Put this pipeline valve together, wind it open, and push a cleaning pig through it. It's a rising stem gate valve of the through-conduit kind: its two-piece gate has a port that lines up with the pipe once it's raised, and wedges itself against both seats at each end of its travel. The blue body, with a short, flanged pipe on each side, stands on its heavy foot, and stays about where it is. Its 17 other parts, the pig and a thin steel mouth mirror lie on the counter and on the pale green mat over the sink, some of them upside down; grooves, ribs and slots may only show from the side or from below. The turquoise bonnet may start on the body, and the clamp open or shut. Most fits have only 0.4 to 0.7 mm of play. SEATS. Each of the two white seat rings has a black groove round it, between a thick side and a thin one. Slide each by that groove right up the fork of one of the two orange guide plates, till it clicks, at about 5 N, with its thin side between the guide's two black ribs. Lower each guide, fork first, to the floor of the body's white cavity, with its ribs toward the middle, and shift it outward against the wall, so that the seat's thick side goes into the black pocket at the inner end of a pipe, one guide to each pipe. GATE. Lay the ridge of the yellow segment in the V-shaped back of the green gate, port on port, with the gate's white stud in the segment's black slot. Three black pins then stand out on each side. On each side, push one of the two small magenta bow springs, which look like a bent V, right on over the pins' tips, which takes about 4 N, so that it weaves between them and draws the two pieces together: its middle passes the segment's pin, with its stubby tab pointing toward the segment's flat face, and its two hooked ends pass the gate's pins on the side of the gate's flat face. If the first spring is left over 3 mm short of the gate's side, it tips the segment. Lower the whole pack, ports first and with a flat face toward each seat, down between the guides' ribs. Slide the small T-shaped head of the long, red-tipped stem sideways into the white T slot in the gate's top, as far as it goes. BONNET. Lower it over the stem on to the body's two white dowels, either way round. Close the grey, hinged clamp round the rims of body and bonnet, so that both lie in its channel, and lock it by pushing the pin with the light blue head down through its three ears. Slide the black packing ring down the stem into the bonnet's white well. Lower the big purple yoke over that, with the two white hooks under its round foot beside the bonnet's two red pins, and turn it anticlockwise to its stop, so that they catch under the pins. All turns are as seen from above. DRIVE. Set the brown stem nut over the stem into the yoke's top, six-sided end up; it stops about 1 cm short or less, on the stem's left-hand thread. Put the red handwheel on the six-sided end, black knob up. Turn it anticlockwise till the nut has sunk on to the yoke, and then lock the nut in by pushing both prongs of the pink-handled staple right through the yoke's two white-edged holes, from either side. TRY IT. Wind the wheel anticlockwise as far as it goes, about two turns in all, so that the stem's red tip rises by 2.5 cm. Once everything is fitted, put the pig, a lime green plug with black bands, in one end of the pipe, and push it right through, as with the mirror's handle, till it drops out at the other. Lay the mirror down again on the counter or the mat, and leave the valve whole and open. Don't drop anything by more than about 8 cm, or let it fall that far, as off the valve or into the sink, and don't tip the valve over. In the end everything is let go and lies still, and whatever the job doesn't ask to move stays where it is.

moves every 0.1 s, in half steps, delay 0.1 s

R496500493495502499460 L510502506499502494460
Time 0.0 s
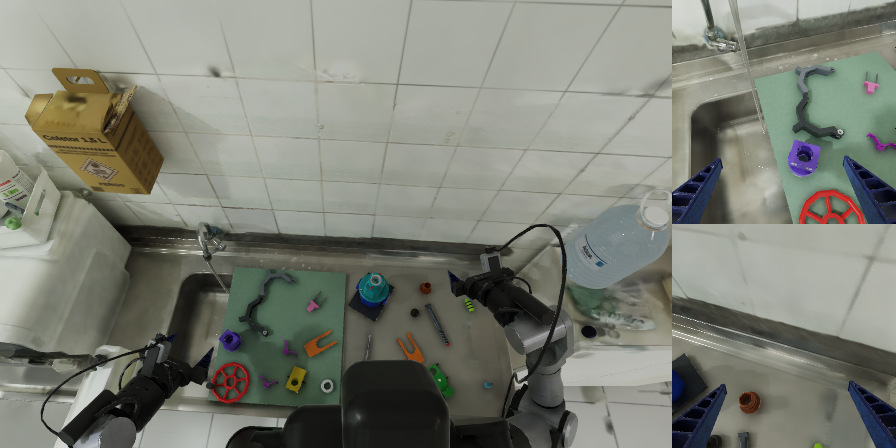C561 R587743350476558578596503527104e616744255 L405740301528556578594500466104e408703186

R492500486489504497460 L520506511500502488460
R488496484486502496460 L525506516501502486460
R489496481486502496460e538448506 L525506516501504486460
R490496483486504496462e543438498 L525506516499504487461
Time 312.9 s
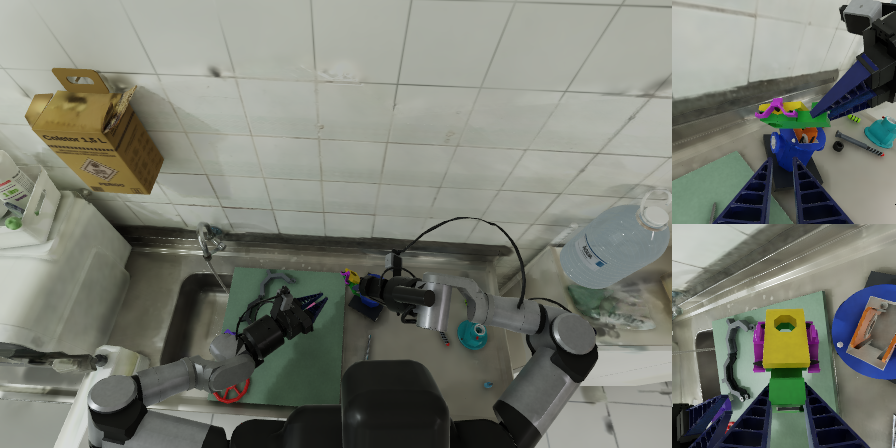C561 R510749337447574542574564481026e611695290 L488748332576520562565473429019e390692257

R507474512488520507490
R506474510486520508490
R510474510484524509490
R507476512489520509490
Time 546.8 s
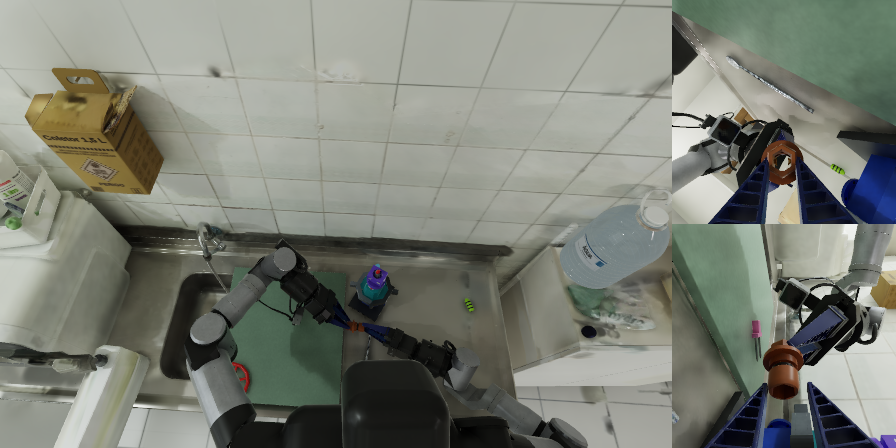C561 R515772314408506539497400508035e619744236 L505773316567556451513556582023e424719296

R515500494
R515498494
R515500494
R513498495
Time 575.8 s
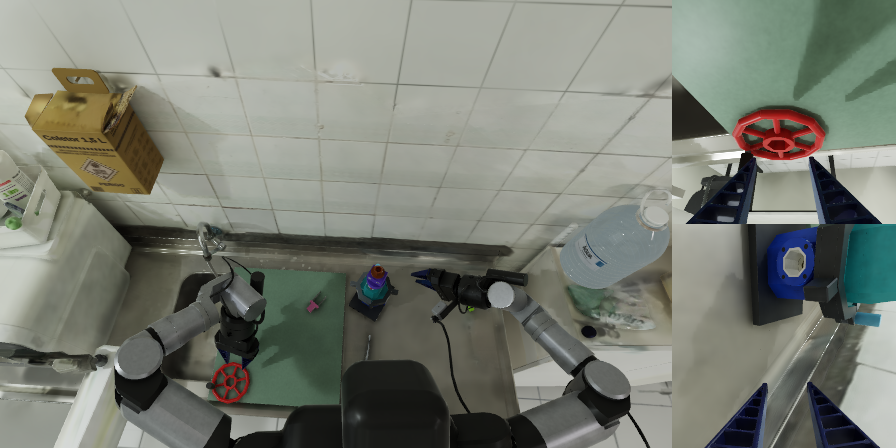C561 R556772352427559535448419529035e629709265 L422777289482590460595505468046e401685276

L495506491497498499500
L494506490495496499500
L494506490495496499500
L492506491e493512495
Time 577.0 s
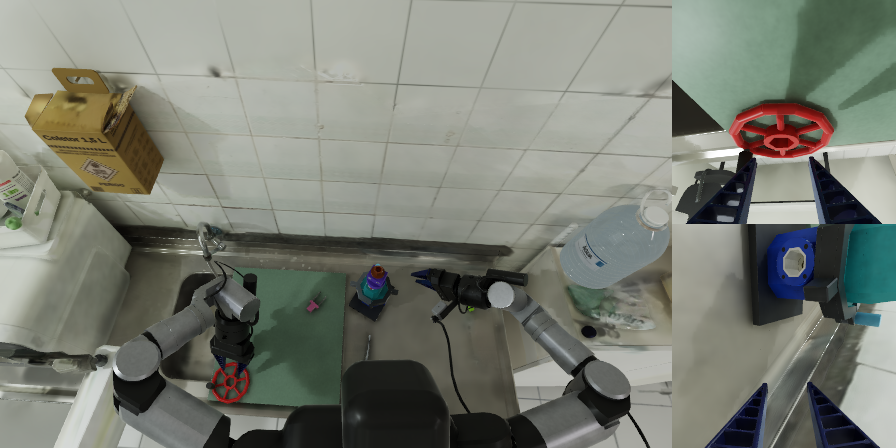C561 R556772352427559535448419529035e629709265 L420779286484588455596502471046e399687275

L496506493496498498500
L496506493
L496504493496498500500
L499504494
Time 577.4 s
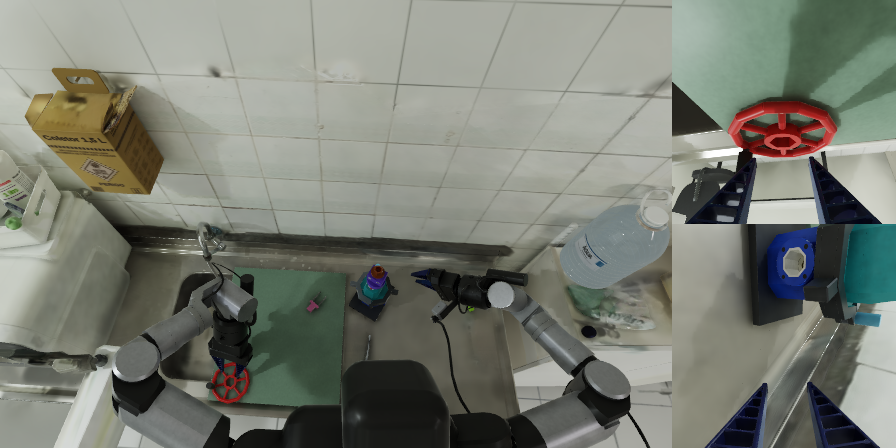C561 R556772352427559535448419529035e629709265 L419780284485587453596501472046e399688274

L501502497
hold
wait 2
L500508496
L498514492
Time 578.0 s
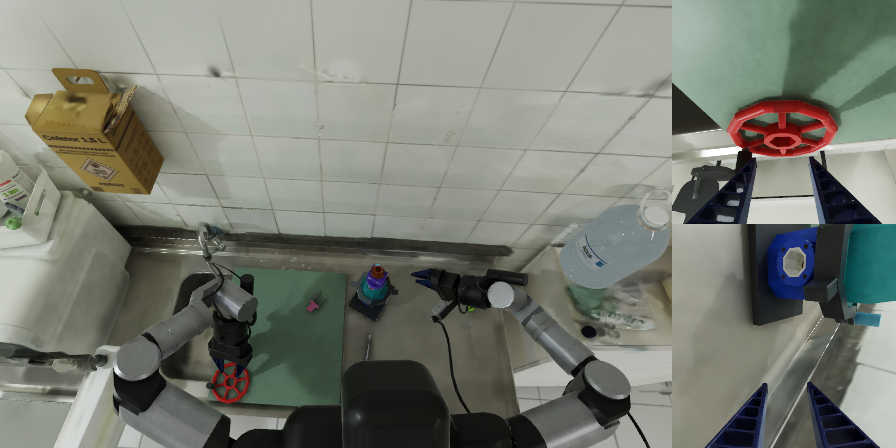C561 R556772352427559535448419529035e629709265 L419781284486587452596501472046e399688275

L498514492
L498512492
L499512494
L499510494
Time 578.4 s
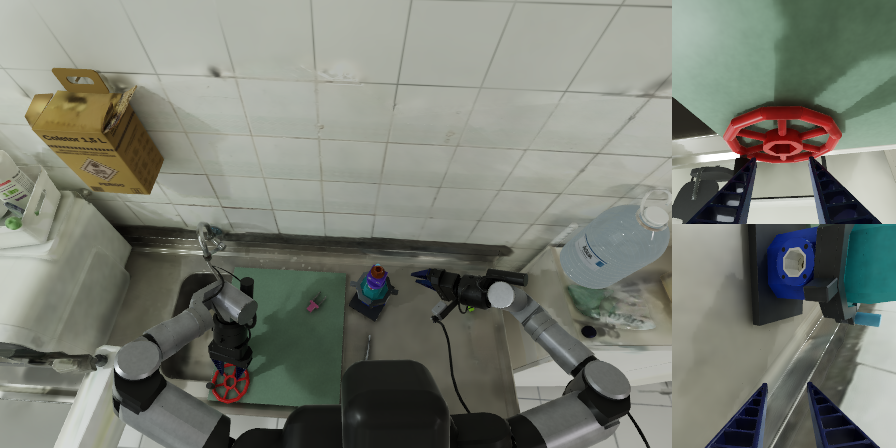C561 R556772352427559535448419529035e629709265 L418783283485587452596501472046e399689274

L499508494
L499508494
L499508494
L500508496
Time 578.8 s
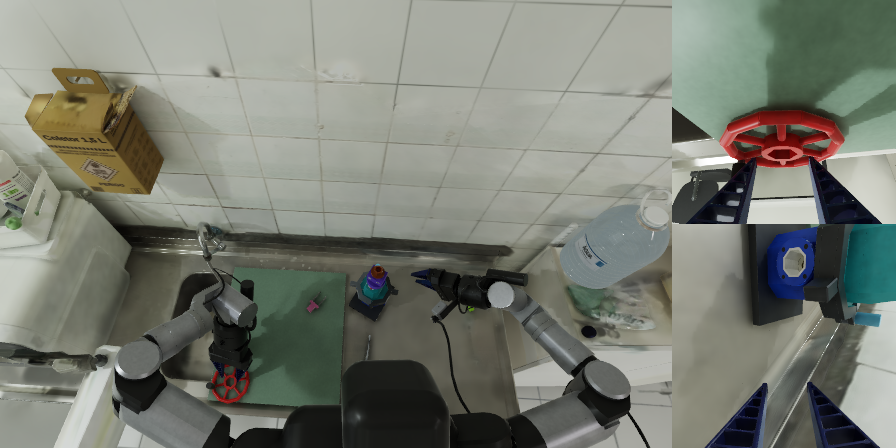C561 R556772352427559535448419529035e629709265 L418785282485587452596501472046e399689274

L500506496
L498506497
L498508497e494510494
L498506497e494510494
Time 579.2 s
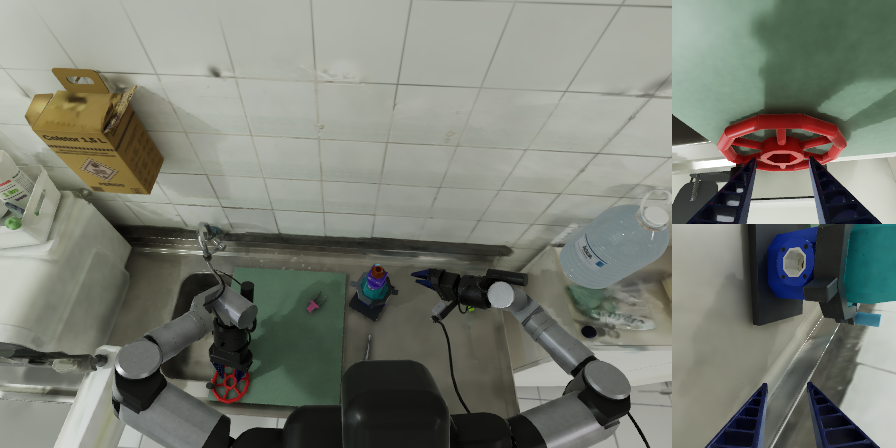C561 R556772352427559535448419529035e629709265 L418786281485587452596501472046e398690274

L501506497
L498506497
L500506496
L500506496
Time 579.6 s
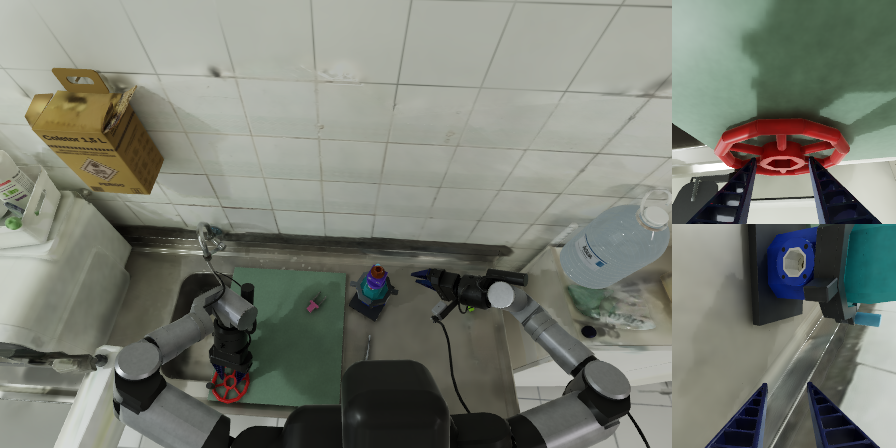C561 R556772352427559535448419529035e629709265 L418787280485587452596501472046e398691274

L498506497
L499504498
hold
L500500500502502499460
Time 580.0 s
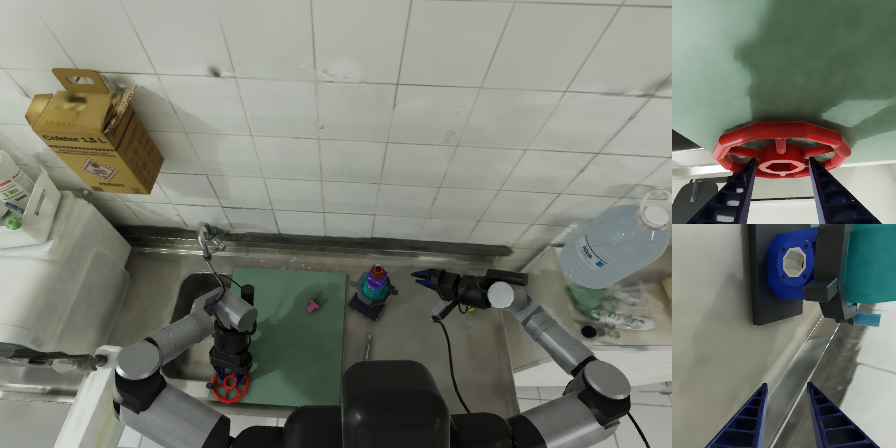C561 R556772352427559535448419529035e629709265 L418788280485587452596501472046e398691274

L500500500502502499460
L500500500500500500463
L500500500500500500463
L500500500500500500463
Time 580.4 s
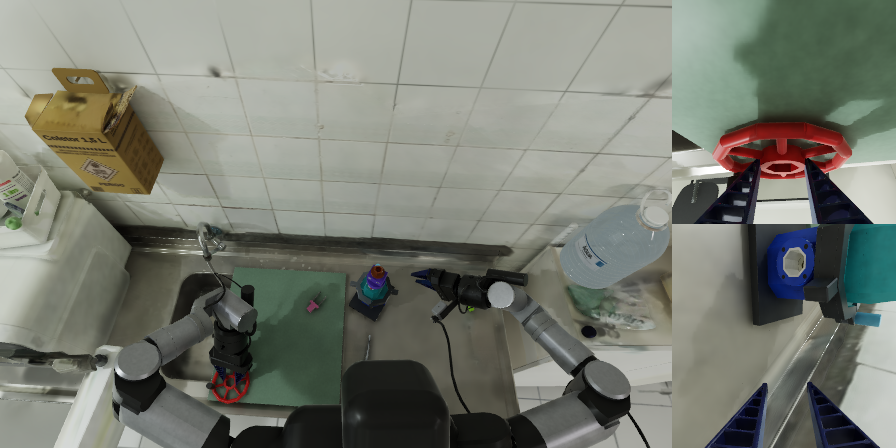C561 R556772352427559535448419529035e629709265 L418788280485587453596501472038e398691273

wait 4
L500488500
L499476503
L501482506
L504482507
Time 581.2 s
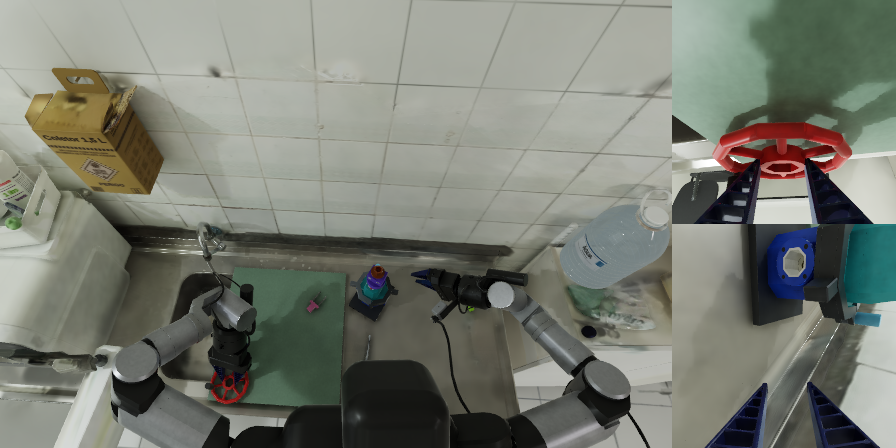C561 R556772352427559535448419529035e629709265 L418785280485587452596501472038e397690273

L507474505502498499490
L507470508502496499490
L506476506
L510480510503494501490
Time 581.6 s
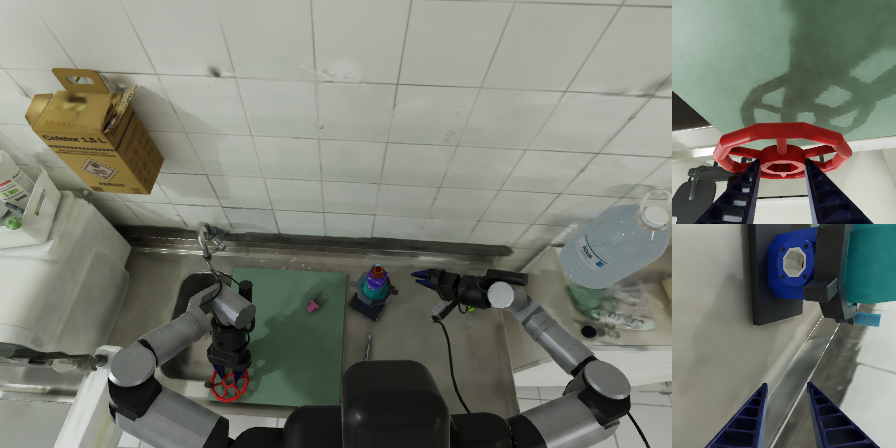C561 R556772352427559535448419529035e629709265 L419780280486587452596500473038e397688272

L516478512503492501490
L517478513500492500490
L517478513500492500490
L518478515502492499490
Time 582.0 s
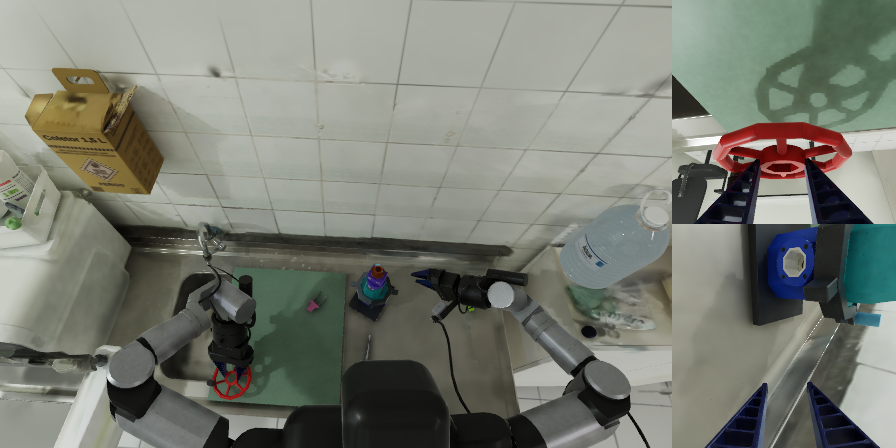C561 R556772352427559535448419529035e629709265 L422776282489587451598501479038e398687272

L518478515502492499490
L514482513501492502490
L517482513500492500490
L520480514502492499490
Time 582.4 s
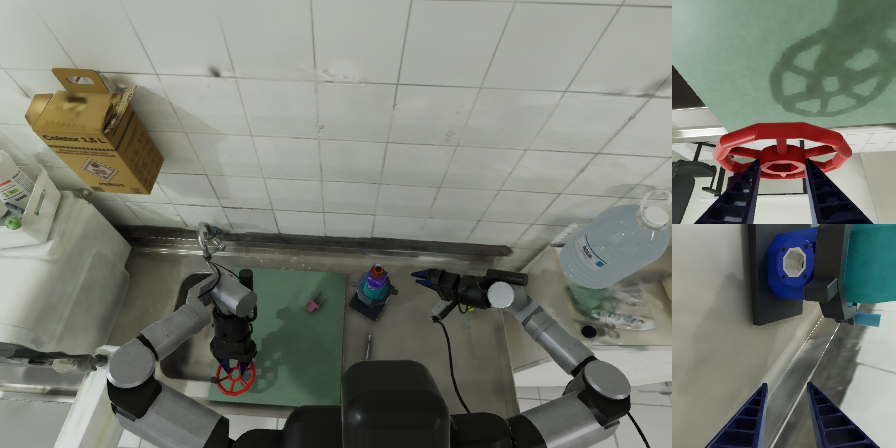C561 R556772352427559535448419529035e629709265 L425772284492587451599500485038e399686273

L519480517503492501490
L520478514500492500490
L520478514500492500490
L518480515502492499490
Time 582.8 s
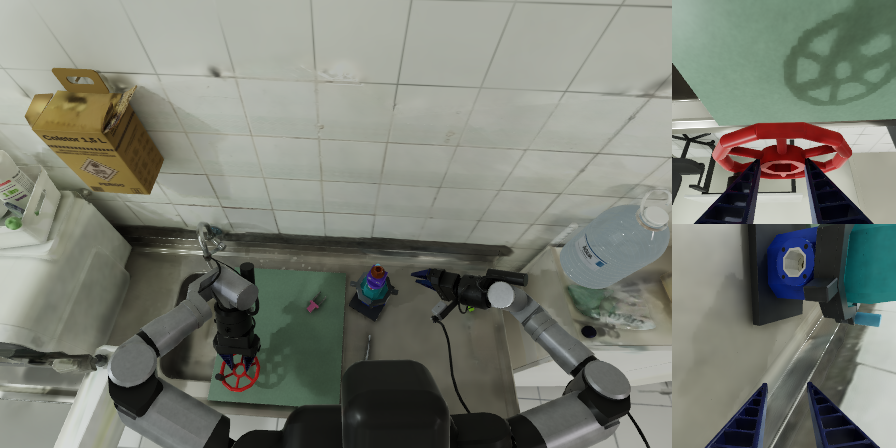C561 R556772352427559535448419529035e629709265 L429768286495587450600501491038e400685275

L520480514502494499490e512482509
L514484513500494500490e512482509
L514486513501494502490
L517484513501492502490
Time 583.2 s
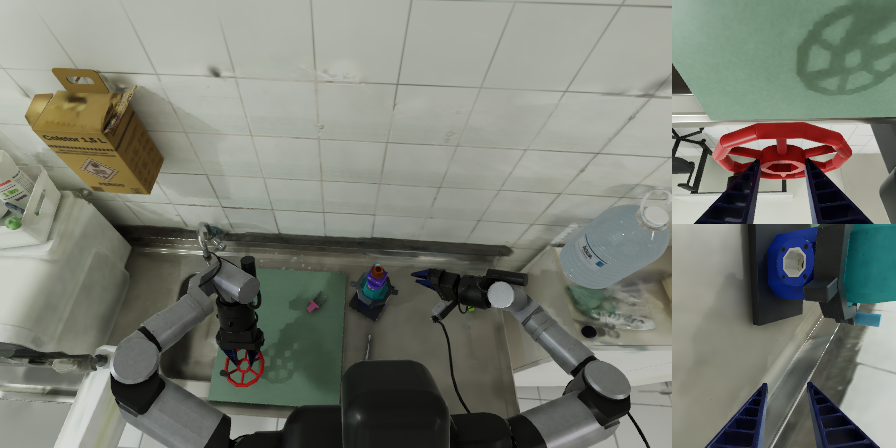C561 R556772352427559535448419529035e629709265 L433765289498587451600501496038e402683276

L521480513500492500490
L521480516502492499490
L521480516502494499490
L521480516500492500490
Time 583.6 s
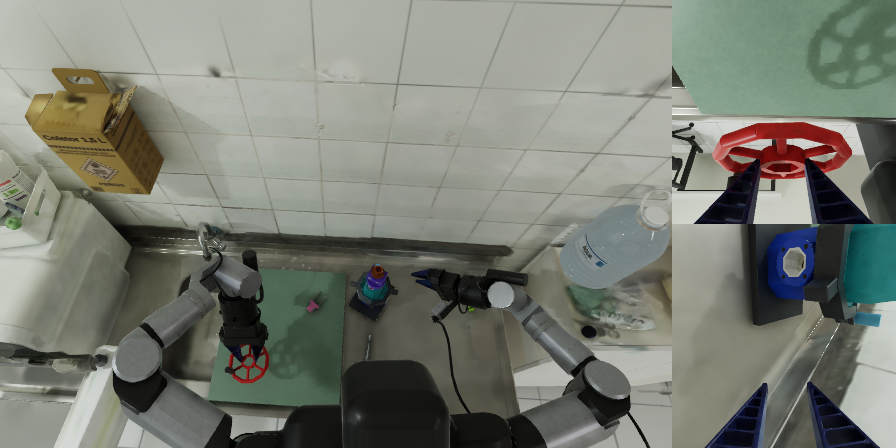C561 R556772352427559535448419529035e629709265 L437761291501587450600500502038e403682278

L522480515500492500490
L516486512
L516486512502494499490e510484506
L519484512500492500490e513482506
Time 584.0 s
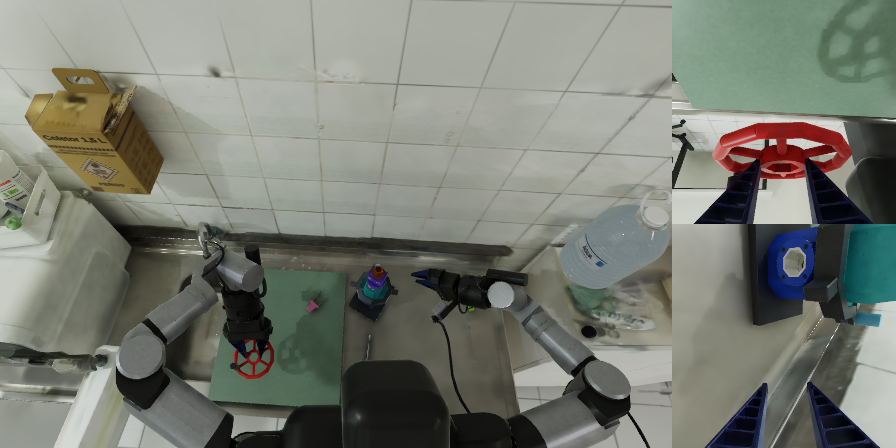C561 R556772352427559535448419529035e629709265 L440758293504587450600500507038e405681279

L519482517501492502490
L521482516501492502490
L521482513502492499490
L522482515502494499490
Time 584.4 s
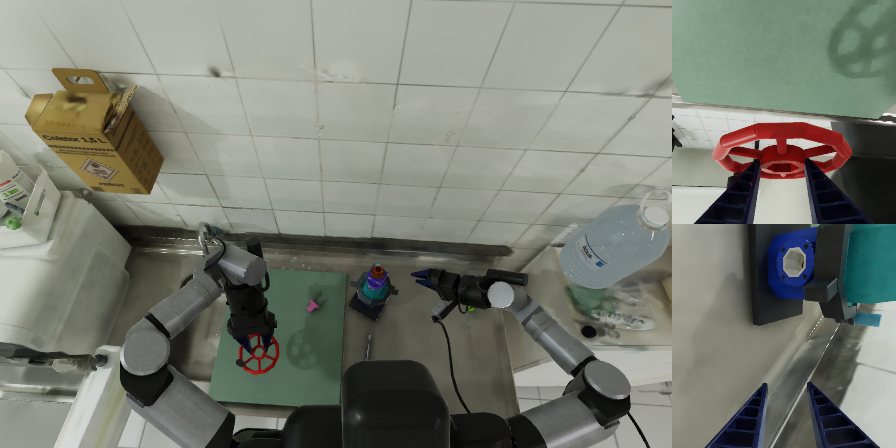C561 R556772352427559535448419529035e629709265 L444755295506587451599500513038e407679281

L522482515500494500490
L519486512500494500490
L517486513502494499490
L520484514502492499490
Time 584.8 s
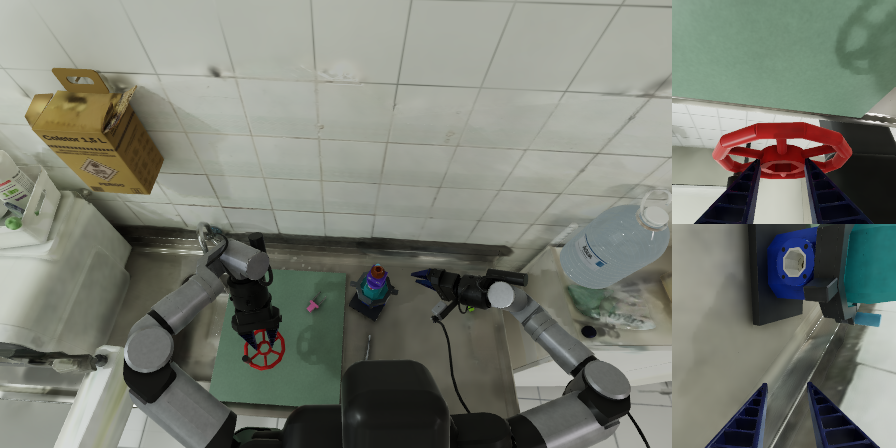C561 R556772352427559535448419529035e629709265 L448752298508587451598500517038e409678283

L522482515500492500490
L522484515500494500490
L522484515502494499490
L522482515502492499490
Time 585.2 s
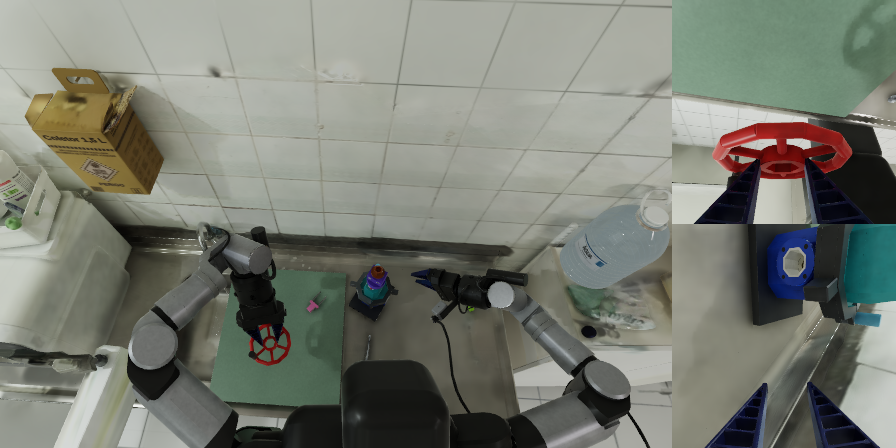C561 R556772352427559535448419529035e629709265 L453749300511587452597500523038e411677284

L523482517501492502490
L519486512
L519488512502494499490
L521486513502492499490
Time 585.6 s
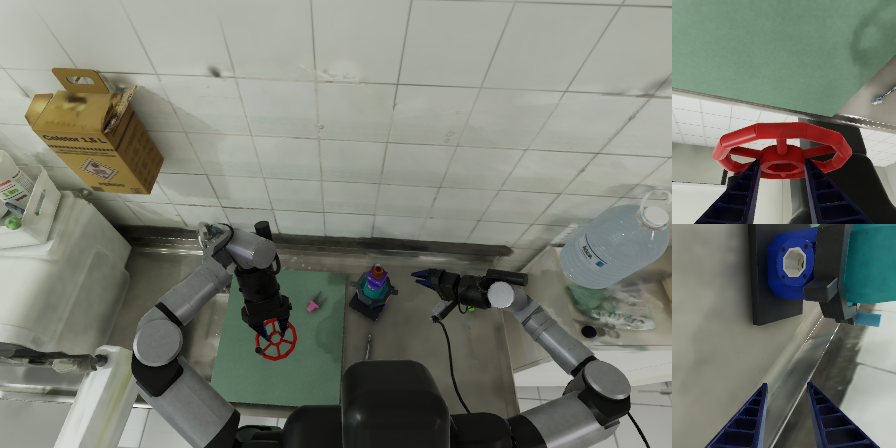C561 R556772352427559535448419529035e629709265 L456746302513587452596501527038e413676286

L525484516502492499490
L525484516500494500490
L523484517500492500490
L523484517502492499490
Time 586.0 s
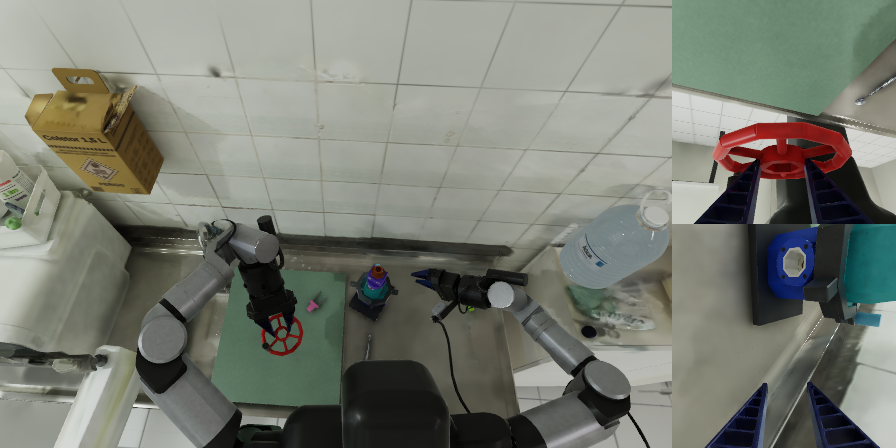C561 R556772352427559535448419529035e629709265 L461743305516587453594501533038e416676287

L522484515502492499490
L518486511
L519488512500494500490
L524486514500492500490
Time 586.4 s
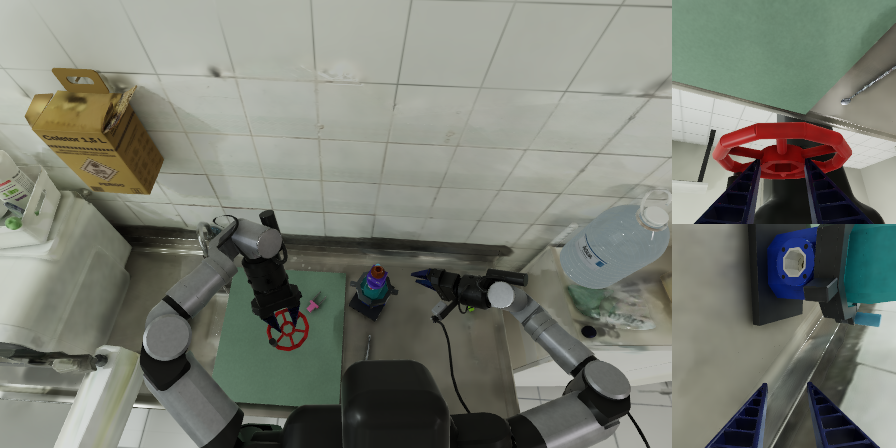C561 R556772352427559535448419529035e629709265 L465741308518587454593501538038e418675289

L525486516502492499490
L525484516502494499490
L525486516502494499490
L525484516500492500490
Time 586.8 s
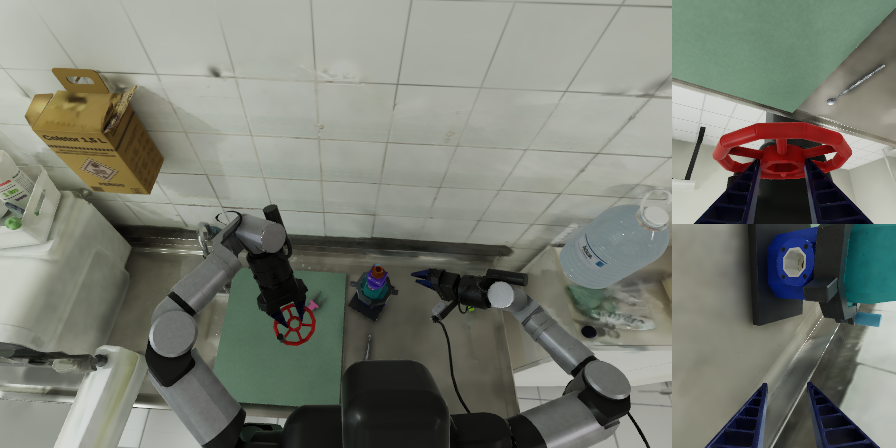C561 R556772352427559535448419529035e629709265 L470738310521587455591500542038e421675290

L525486516500492500490
L519488512502494499490
L519488512502494499490
L522488515502492499490
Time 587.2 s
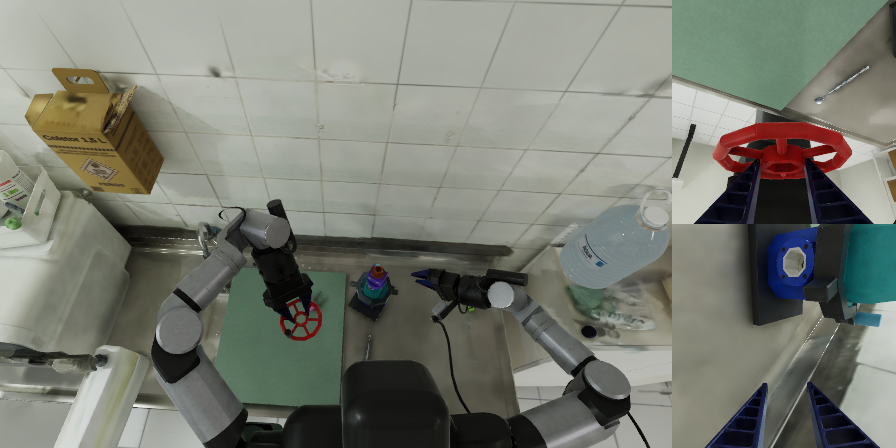C561 R556772352427559535448419529035e629709265 L473736313523587456588500547038e423674292

L528486516500492500490
L526486517500492500490
L525486516502492499490
L525486516502492499490
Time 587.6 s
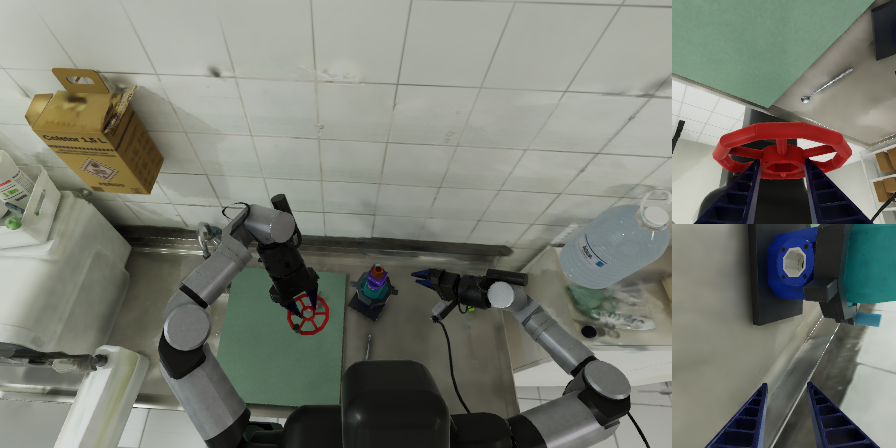C561 R556772352427559535448419529035e629709265 L478734316525587458585501553038e427674293

L527486515502492499490
L520490511
L521490513500494500490
L525490516500492500490
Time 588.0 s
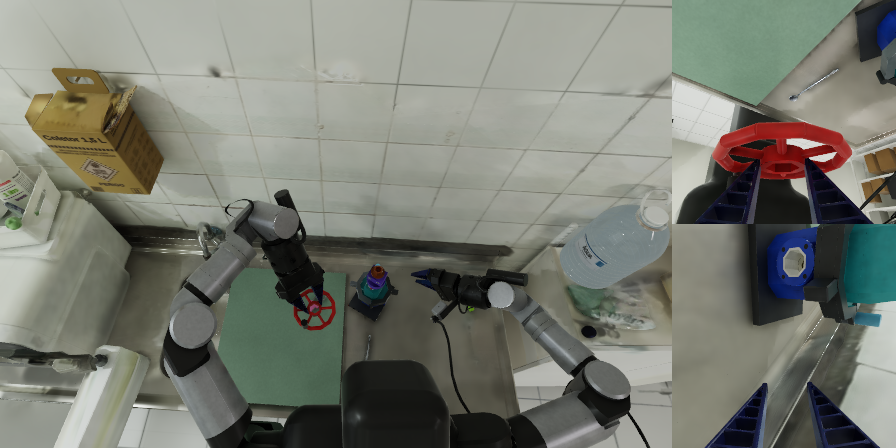C561 R556772352427559535448419529035e629709265 L483732318528587459582501557038e429673294

L525488516502492499490
L525488516502492499490
L528488516502492499490
L528488516500492500490
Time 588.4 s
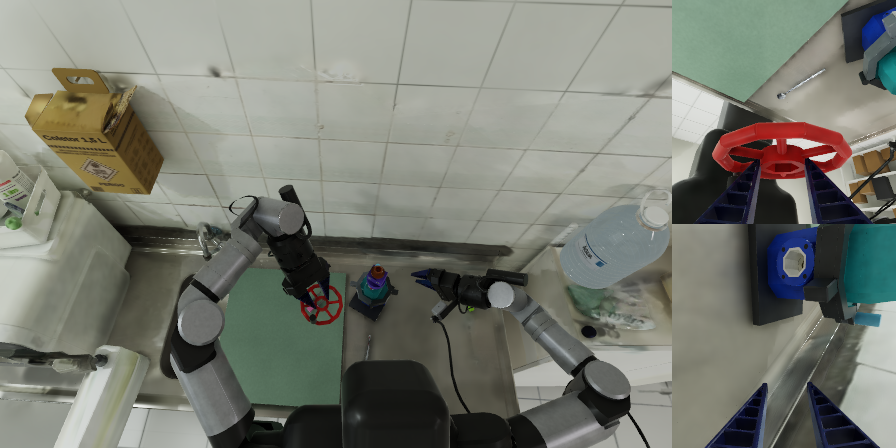C561 R556772352427559535448419529035e629709265 L488731321530587461579500561038e433673296

L528488516500492500490
L519490512502494499490
L519490512502492499490
L524490514499490498490
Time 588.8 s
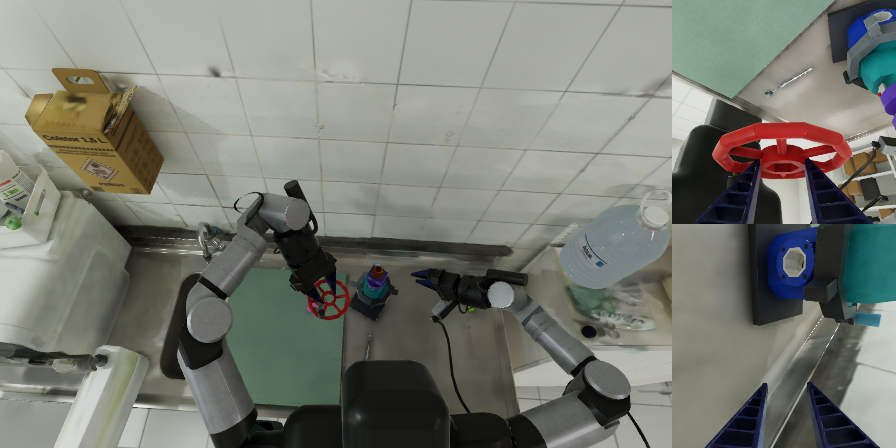C561 R556772352427559535448419529035e629709265 L492729324532587463575500566038e436673297

L528492516499492498490
L526492517502492499490
L527490515502490499490
L527490515502490499490
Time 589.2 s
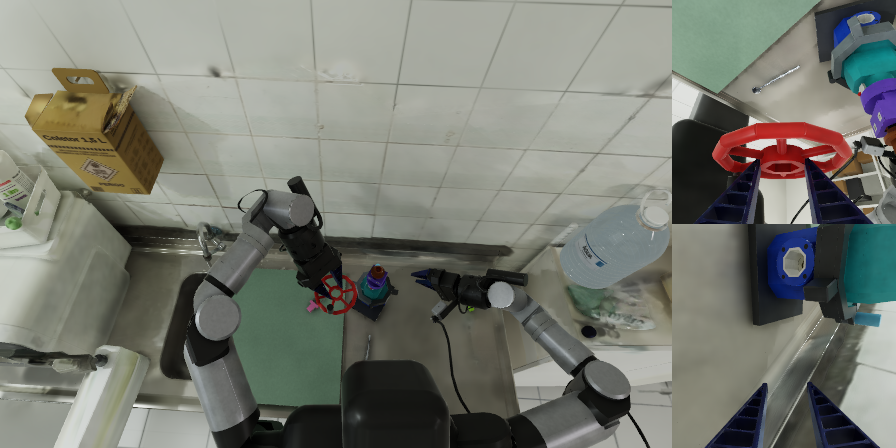C561 R556772352427559535448419529035e629709265 L497728327535587465571500571038e440673298

L528490516500492500490
L520492511
L520494511500492500490
L522494515502490499490
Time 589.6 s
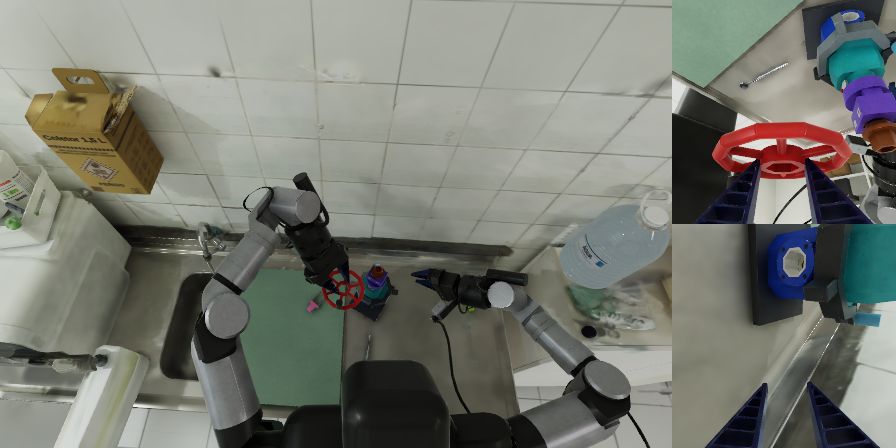C561 R556772352427559535448419529035e629709265 L501727329537587467567501575038e444673299

L528494516502490499490
L526494517500490500490
L526494517500490500490
L525494516500490500490
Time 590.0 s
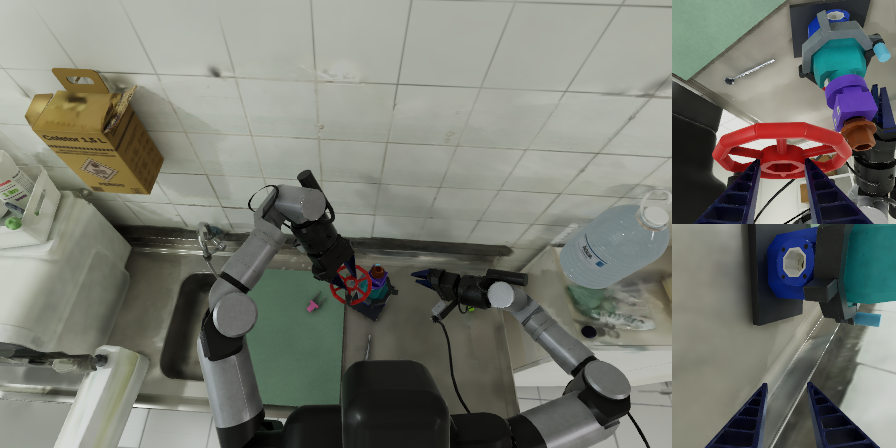C561 R556772352427559535448419529035e629709265 L506726333539587469561501579038e447673300

L527494515502490499490
L520494511502492499490
L519496512500492500490e512510505
L523498517500490500490e516512507
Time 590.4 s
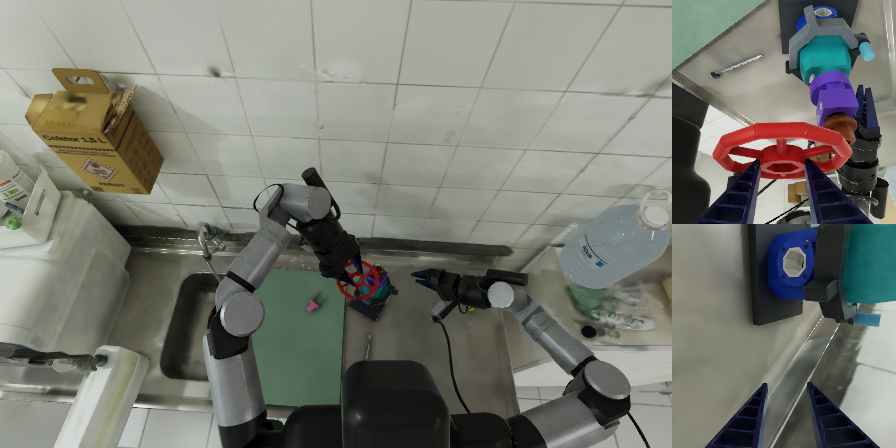C561 R556772352427559535448419529035e629709265 L510725335540587473556500583038e450674300

L529498514501490497490
L524498514502490499490
L523500512500492500490
L521498513500492500490
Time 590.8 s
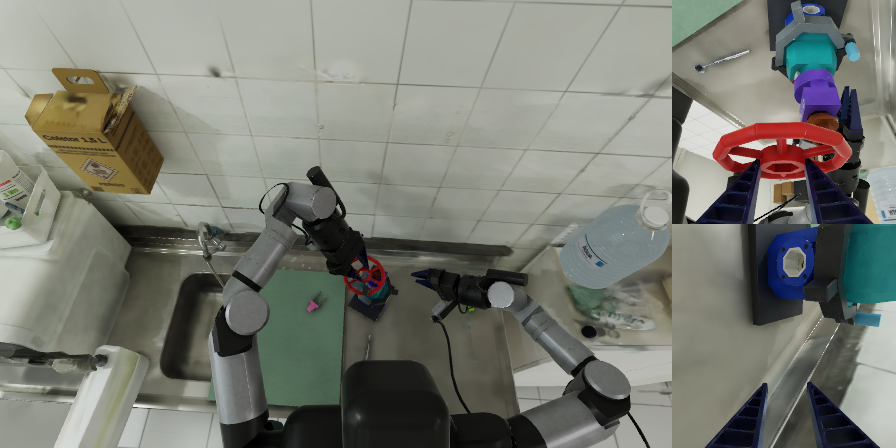C561 R556772352427559535448419529035e629709265 L515726338543587475550500587038e453675301

L518498511500492500490
L515498510502492499490
L514498508
L510498506500496500490
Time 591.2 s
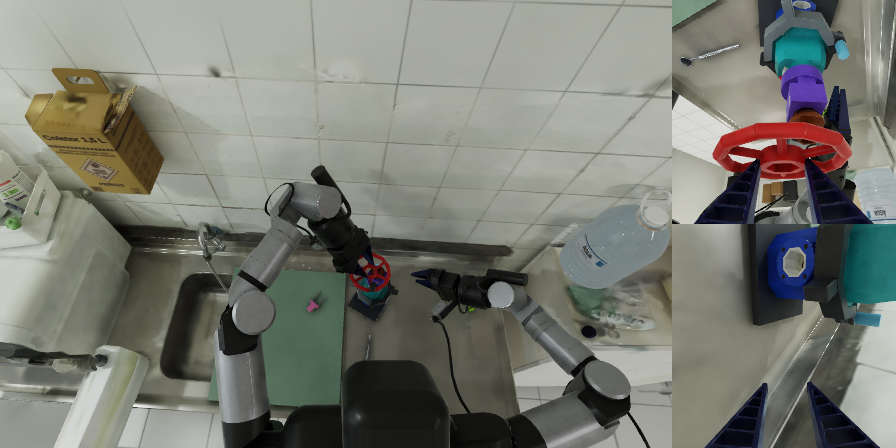C561 R556772352427559535448419529035e629709265 L518726340544587478545500589038e455676301

L513500506500494500490
L513500506
L512500505500496500490
L510500506
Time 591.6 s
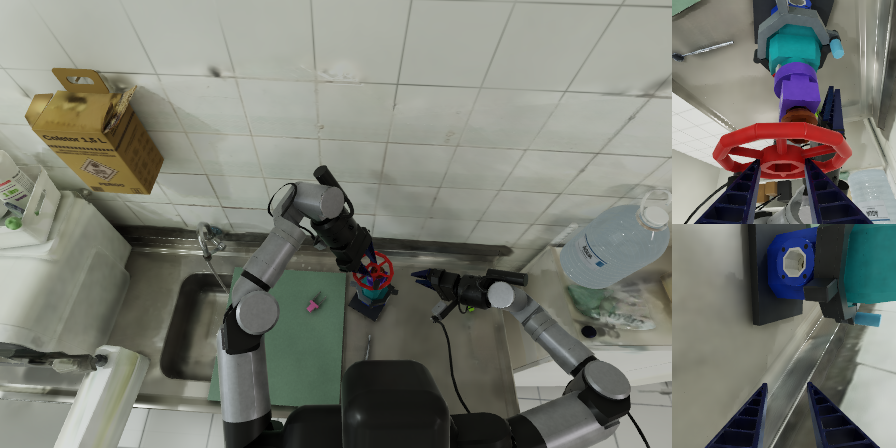C561 R556772352427559535448419529035e629709265 L521726341545587479542500591038e457676301

L507500505503496501490
L507500505501496502490e497506502
L505500504e499508503
L513498502498496497490
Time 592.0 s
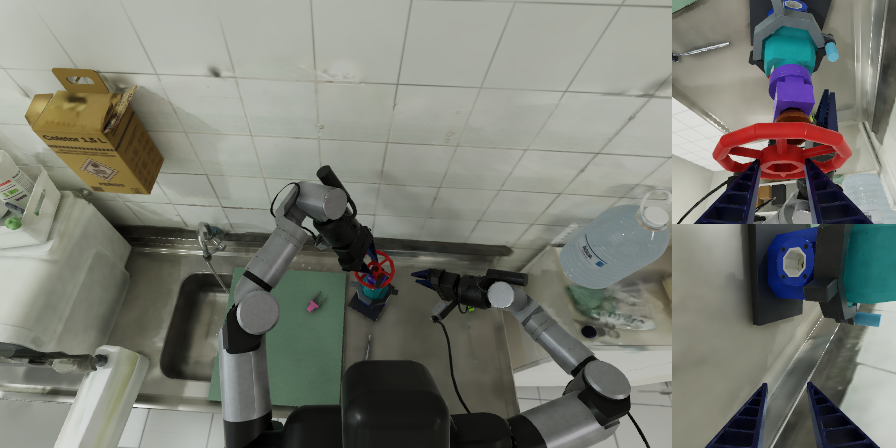C561 R556772352427559535448419529035e629709265 L522726342544587480540500592038e457677302

L508500502
L506500503502498499490
L506500503500496500490
L506500503
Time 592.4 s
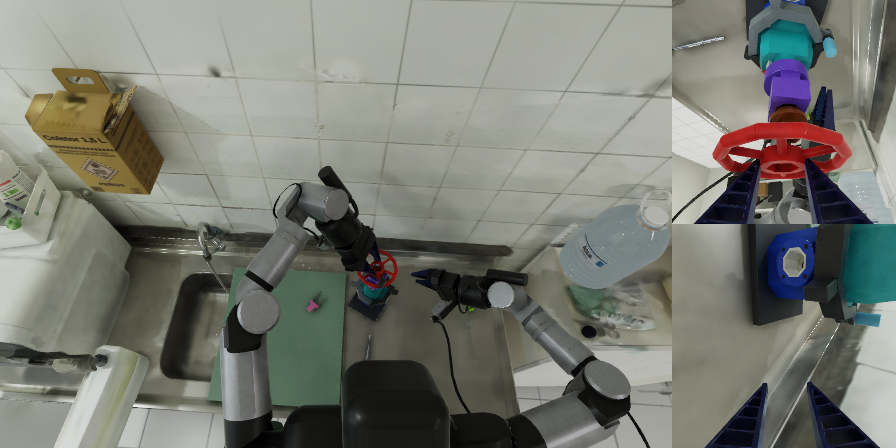C561 R556772352427559535448419529035e629709265 L523727343545587481538500593038e458677302

L507500505502496499490
L507500505
L505500504500498500490
L504500502
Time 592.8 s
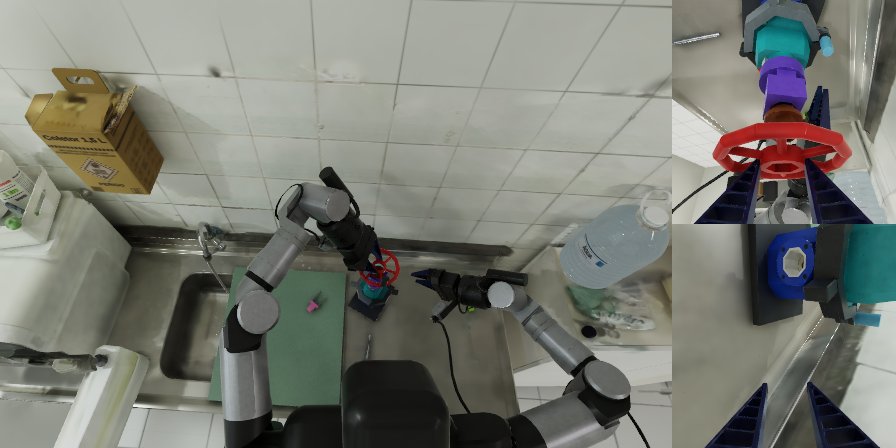C561 R556772352427559535448419529035e629709265 L525727344546587483536500593038e458677302

hold
hold
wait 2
L500504500
L500508500
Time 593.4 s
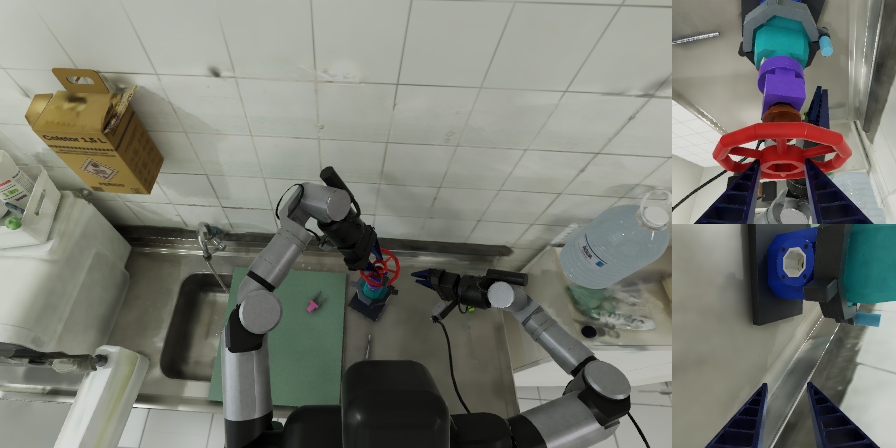C561 R556772352427559535448419529035e629709265 L525727344546587483536500593038e458678302

L498510501
L497508502
L497506502
L498508501
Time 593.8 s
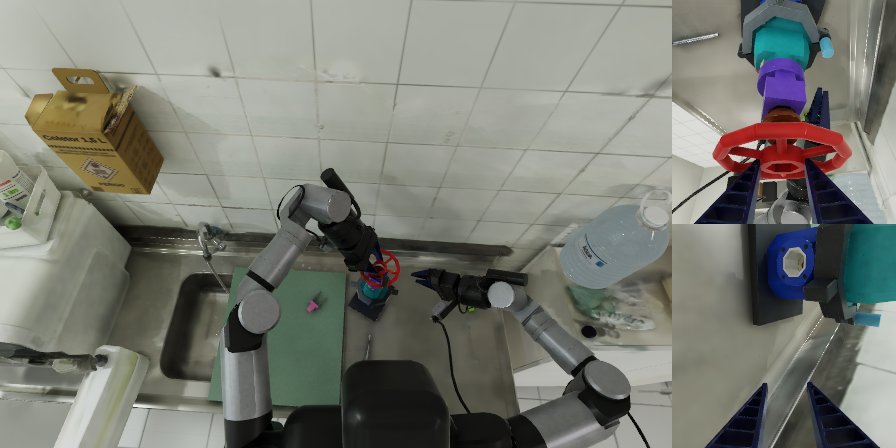C561 R556772352427559535448419529035e629709265 L525728344546587483536500593038e458678302

L498510501
L497508499
L498506501
L498508501
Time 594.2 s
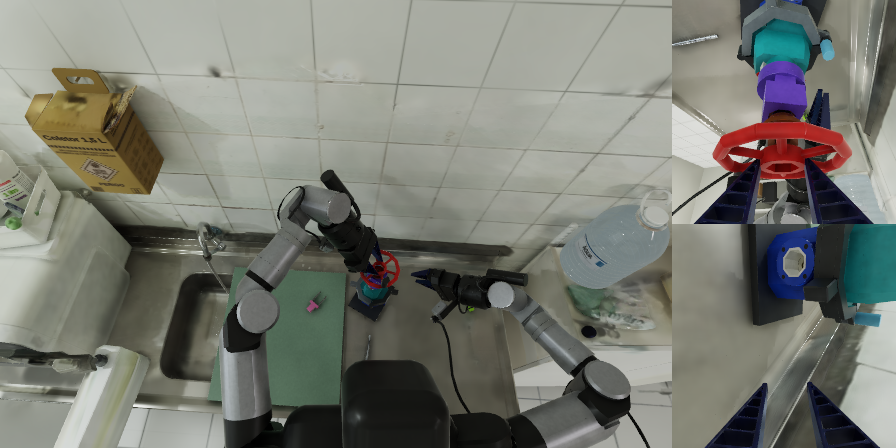C561 R556772352427559535448419529035e629709265 L525730343546587483536500593038e457678302

L498510501
L498508501
L498508501
L498510501
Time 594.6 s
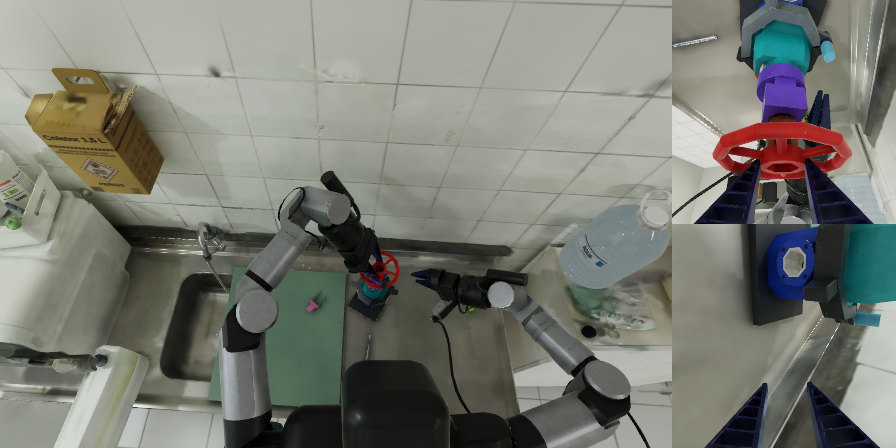C561 R556772352427559535448419529035e629709265 L525730344547587483536499593038e456679302

L497512499
L497514499
L497512499e496514505
L496512500e496514505
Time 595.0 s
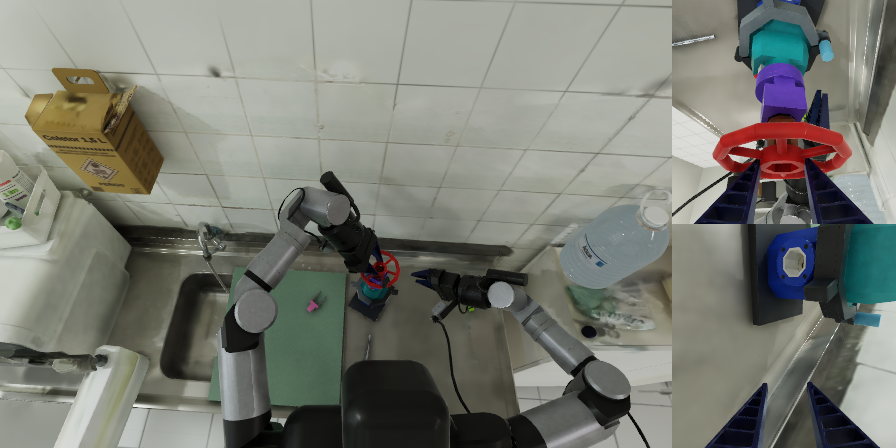C561 R556772352427559535448419529035e629709265 L525731344547587484535499594038e456679302

L496512498
L497512499
L497512499
L497512499
L497512499
L497512499
L497512499
L497512499
L496512500
L496512500
L497512499
L497508499
L499502498
L499500498
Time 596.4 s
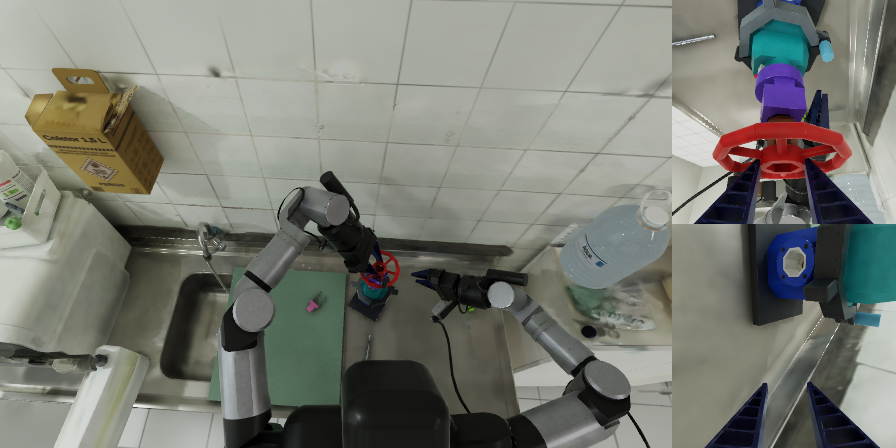C561 R556772352427559535448419529035e629709265 L525731344547587483535499593038e456680303

L499498498
L498496501
L498494501
L499498503
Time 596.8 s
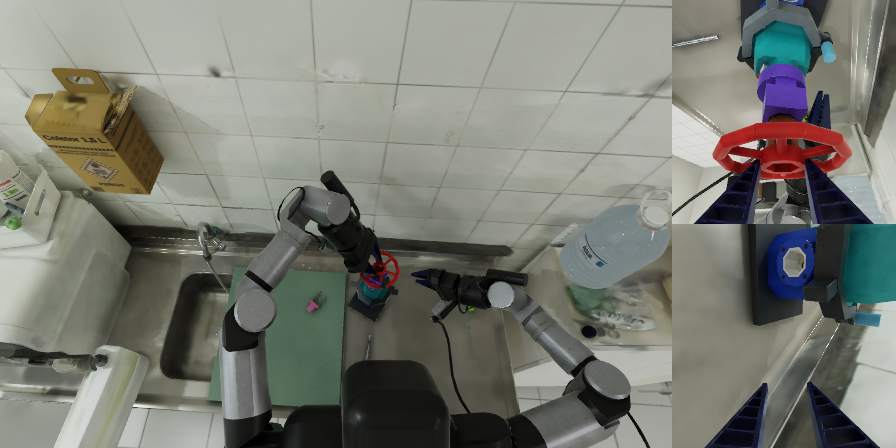C561 R556772352427559535448419529035e629709265 L525730344546587483535500594038e456680303

L500504500
L500508500
L498506501
L497506502
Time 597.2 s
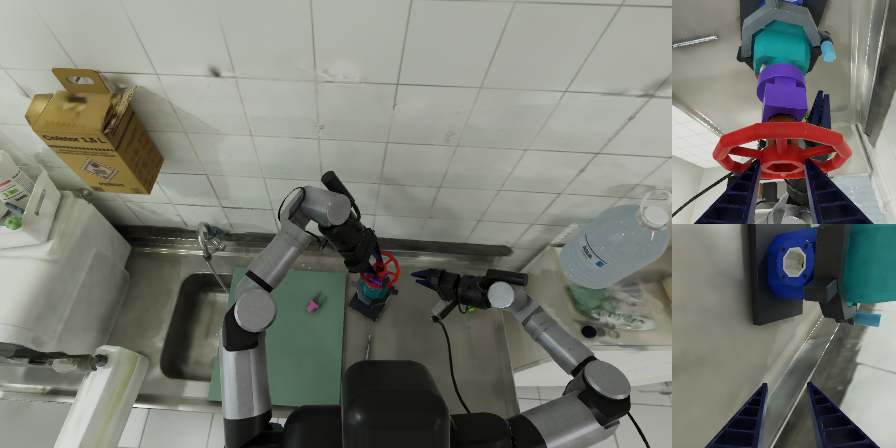C561 R556772352427559535448419529035e629709265 L525731344546587483536500593038e456680303

L497508502500498500490
L497508502
L498504501
hold
